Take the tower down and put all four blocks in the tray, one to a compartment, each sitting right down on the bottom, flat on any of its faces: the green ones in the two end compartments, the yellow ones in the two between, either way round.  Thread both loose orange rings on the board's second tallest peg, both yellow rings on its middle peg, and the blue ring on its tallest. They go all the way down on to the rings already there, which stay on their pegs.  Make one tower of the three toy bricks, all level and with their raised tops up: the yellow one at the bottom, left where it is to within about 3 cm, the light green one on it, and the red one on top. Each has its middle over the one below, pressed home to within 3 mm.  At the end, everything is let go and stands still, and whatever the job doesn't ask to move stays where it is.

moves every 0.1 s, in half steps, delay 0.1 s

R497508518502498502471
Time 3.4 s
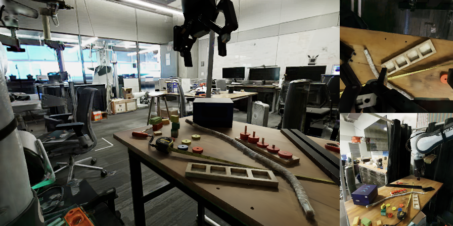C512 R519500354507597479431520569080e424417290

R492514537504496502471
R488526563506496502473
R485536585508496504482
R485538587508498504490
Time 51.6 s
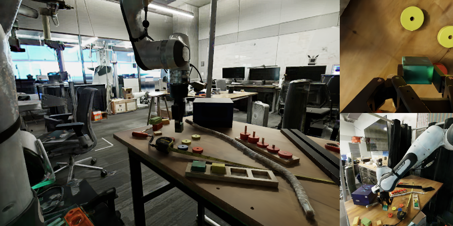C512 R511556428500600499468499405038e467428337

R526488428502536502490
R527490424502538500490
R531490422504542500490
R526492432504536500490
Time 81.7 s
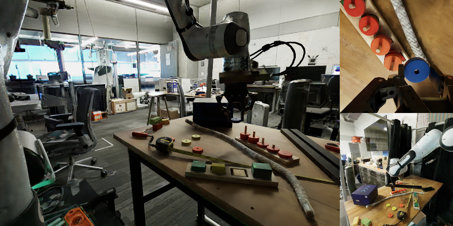C512 R562547413509599506402508521036e479432333

R547494509500482498490
R537500508500484498490
R528506506500486498490
R526510504502486498490
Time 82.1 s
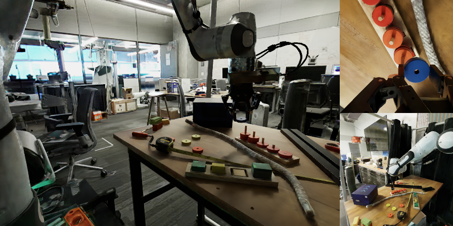C512 R566548414509599507401508513036e482434334

R528512502502486498490
R530510500502486498490
R530508502504490498490
R526508502504494498490
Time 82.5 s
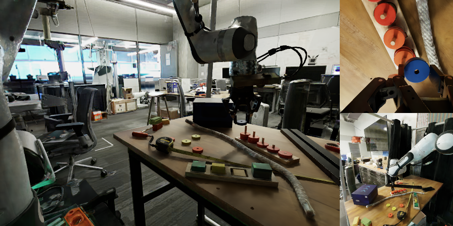C512 R567550414508599507401507507036e483436334

R524502505504496496490
R522498507504496496490
R524494507504496496490
R524492507504498496490
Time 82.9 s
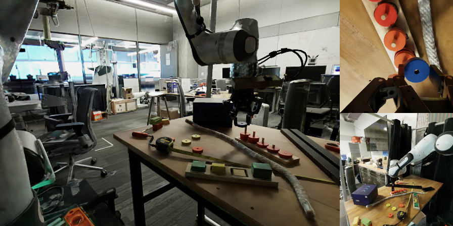C512 R567551414507600507400507506036e484436334

R524492505504498496490
R524494503504498496490
R522494503
R516498501
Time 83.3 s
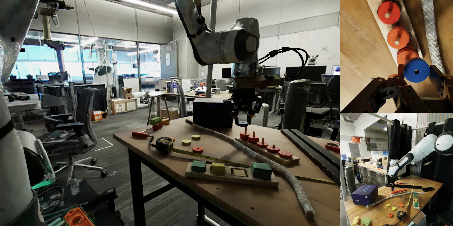C512 R569551414509599508401508506036e485437334

R508500502
hold
R496500502
R496500502
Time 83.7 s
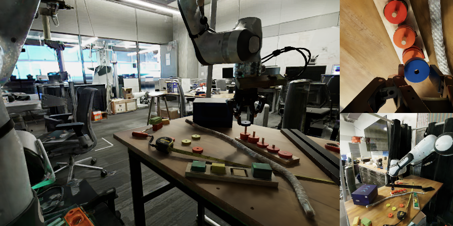C512 R570551414509599509401509506036e486437334

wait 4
R502502498
R504504498
R504504498
R504504498
R504502498
R504502498
R504502498
hold
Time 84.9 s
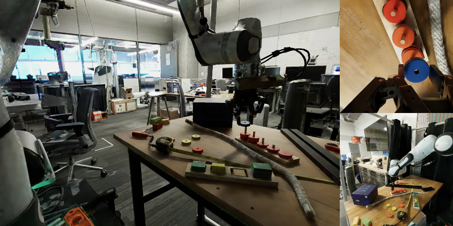C512 R570551414509599509401508506036e486437334

hold
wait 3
R500504500
R500508500
R502508504
